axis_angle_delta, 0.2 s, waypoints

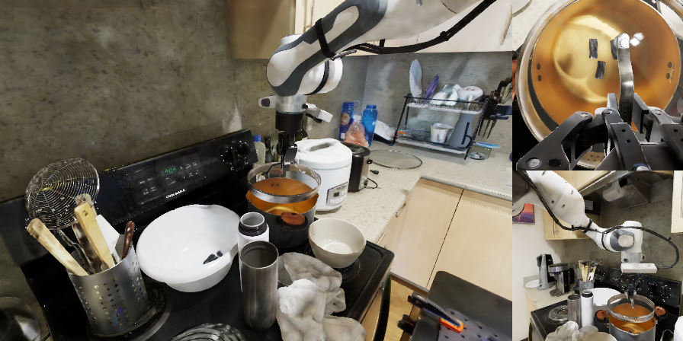R 616 -117 234, 6 0 -100, -77 64 -4, 14. Camera 205 443 542, 62 -66 -42, -73 -68 -2

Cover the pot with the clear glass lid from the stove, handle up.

position: 0.4 -0.2 -1.1; rotation: -0.25 -0.95 -0.16 0.7; gripper: 0.0
